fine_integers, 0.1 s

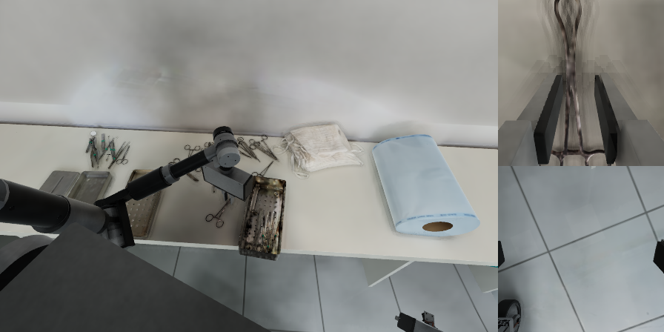R 466 -430 -210, 34 1 -94, 0 -100 -1, 82. L 504 268 28, 0 0 -100, -8 -100 0, 17. Base. Head 25 50. Camera 139 34 723, 58 26 -77, 43 -90 2
46567,-43027,-21036,-30882,54,-5448,8185,50437,26831,2830,-31367,1330,-24,1741,0,0,0,4347,8698

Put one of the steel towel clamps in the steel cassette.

46592,-43002,-21048,-30880,50,-5451,8185,50881,26886,2570,-31391,1310,-85,1602,-1,0,-2,4343,8669
